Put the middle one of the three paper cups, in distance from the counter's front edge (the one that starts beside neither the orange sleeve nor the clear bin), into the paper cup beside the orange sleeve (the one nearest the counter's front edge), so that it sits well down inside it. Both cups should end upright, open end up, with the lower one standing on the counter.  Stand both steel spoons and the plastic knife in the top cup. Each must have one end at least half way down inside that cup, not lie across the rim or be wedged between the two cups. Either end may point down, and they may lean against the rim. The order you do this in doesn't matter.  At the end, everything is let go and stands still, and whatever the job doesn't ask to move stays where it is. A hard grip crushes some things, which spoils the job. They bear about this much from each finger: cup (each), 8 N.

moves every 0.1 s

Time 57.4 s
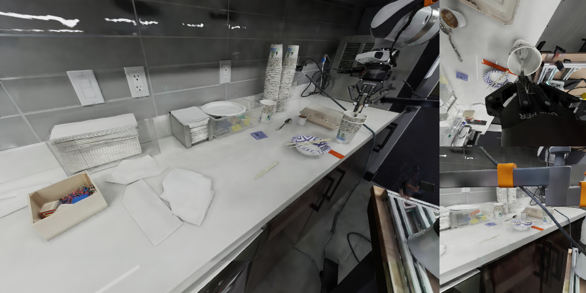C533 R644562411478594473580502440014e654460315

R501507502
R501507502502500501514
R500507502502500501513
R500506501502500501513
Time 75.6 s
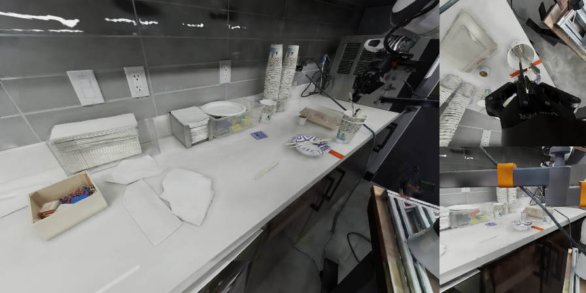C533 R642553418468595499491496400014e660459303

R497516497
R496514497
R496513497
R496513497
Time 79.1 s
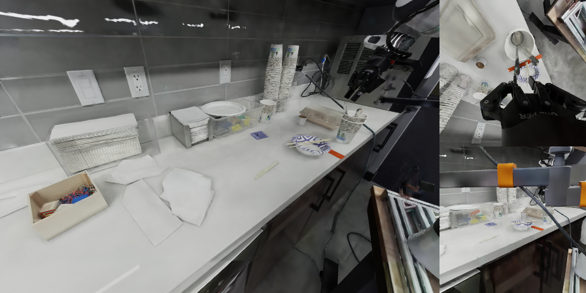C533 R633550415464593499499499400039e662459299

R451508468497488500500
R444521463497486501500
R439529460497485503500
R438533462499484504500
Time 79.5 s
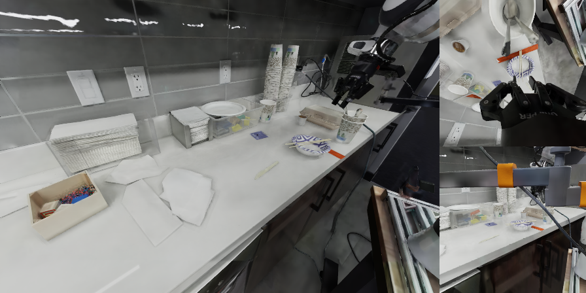C533 R616555405463592490514495401040e662459298

R439536464500484504500
R439538466500483504500
R439539467500483504500
R439540469500483504500
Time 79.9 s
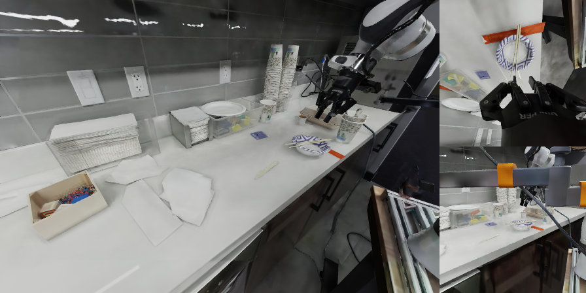C533 R597566394461590483532496405040e660459301

R439541470500483504500
R440540471500483503500
R440539472500484503500
R440537473501484503500
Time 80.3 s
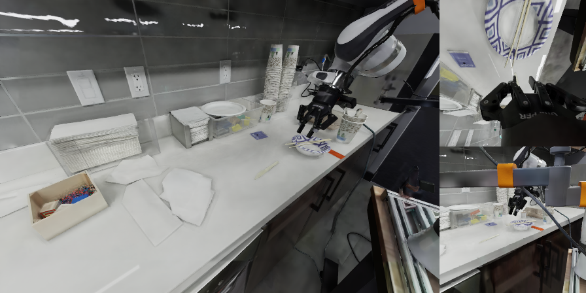C533 R578576383460588475548497412040e653458307

R440534474501484503500
R447529478500486503500
R452523483500487502500
R463515492500491502500
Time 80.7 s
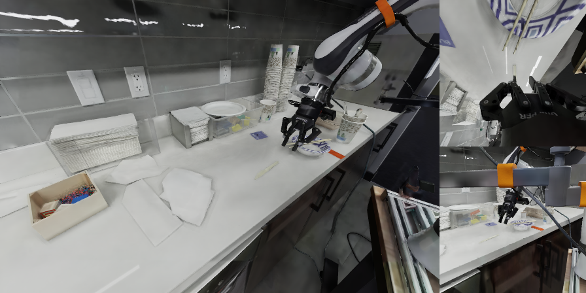C533 R563584374461587469560499420040e644459312

R472510497501494501500
R482506502501496501500
R489504505
R492502506
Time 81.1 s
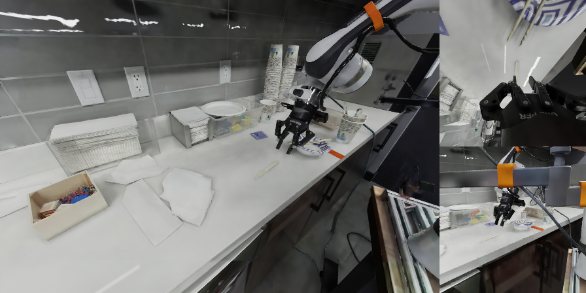C533 R559586372462587468563499423040e641460314

R494502506
R494502505
R494502505
R495503504
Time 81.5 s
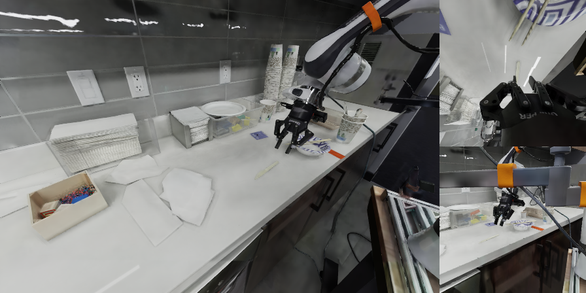C533 R558586373461587468564500423040e640460314

R496503503
R498502502
hold
hold
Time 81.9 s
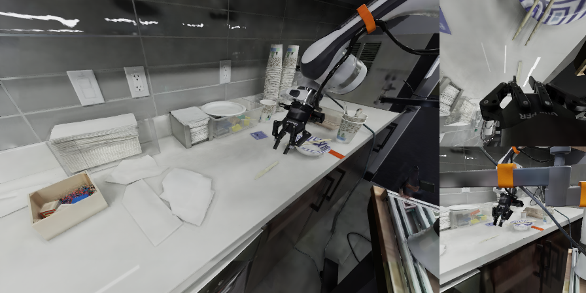C533 R557587374462587468564500423040e639460315

R502498500
R502498500
R501498499
R501498498
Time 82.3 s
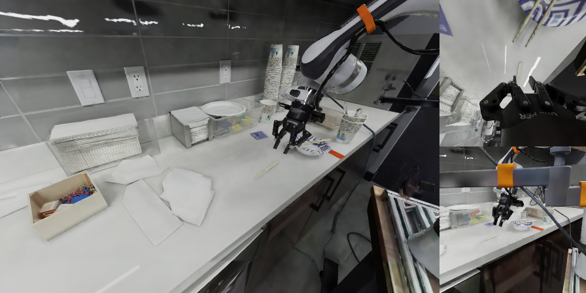C533 R557586374462587468564500423040e639460316

R501498498
R501498498
R501498498
R501498498
R501499498
R501499498
R501499498
R501500498
R502500498
R502501498
R501501498
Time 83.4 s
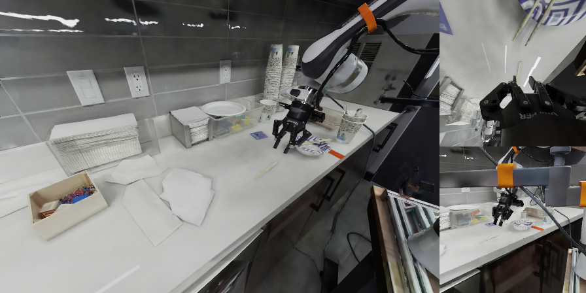C533 R557586374462587468564500423040e639460315

hold
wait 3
R499503499
R498507499
R495517497
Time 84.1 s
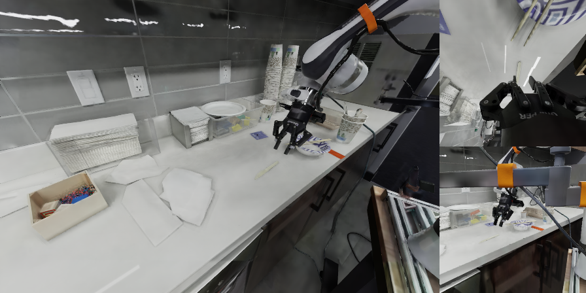C533 R557587373462586468564500423040e639460315

R492525497
R493525499
R493528501
R492528502
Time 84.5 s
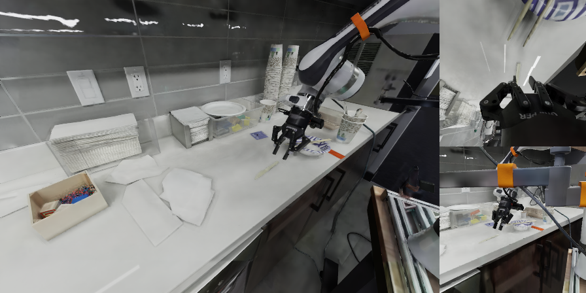C533 R556592371461586467564499423040e636461317

R492526503
R492524503
R493519504
R494516505
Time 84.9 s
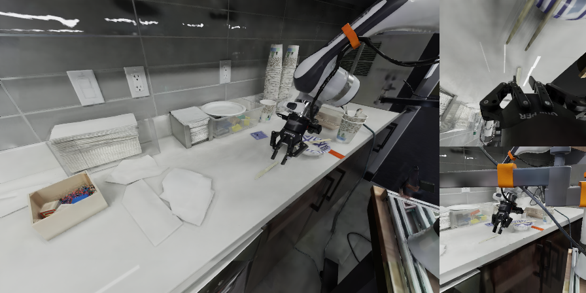C533 R555596370461586467564499423040e633462319

R494515505
R494516506
R494516506
R494516506
